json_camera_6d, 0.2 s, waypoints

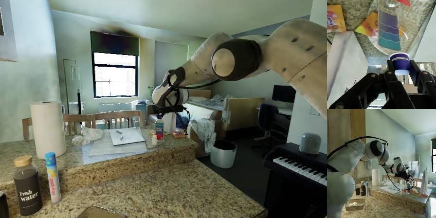R -23 43 1031, -23 66 71, -94 4 -35, 29. Camera 539, 3 -98 -19
{"arm": {"position": [-0.023, 0.043, 1.031], "rotation": [0.261, 0.749, -0.609, -0.937, 0.044, -0.348], "gripper": 0.029}}

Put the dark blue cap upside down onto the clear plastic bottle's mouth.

{"arm": {"position": [-0.022, 0.042, 1.030], "rotation": [0.264, 0.745, -0.612, -0.937, 0.046, -0.347], "gripper": 0.000}}
